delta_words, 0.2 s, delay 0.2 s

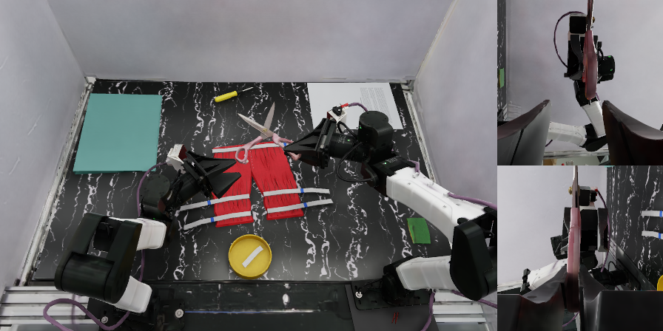R 113 699 482, -91 19 36, 19 98 -6, 9. L -27 737 450, 77 -9 63, -19 -98 9, 50. Camera 945, 2 85 53, 100 -2 0

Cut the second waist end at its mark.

R down 2 tipaway 0 close 9 L right 14 up 10 away 16 tipaway 2 ccw 1 close 1
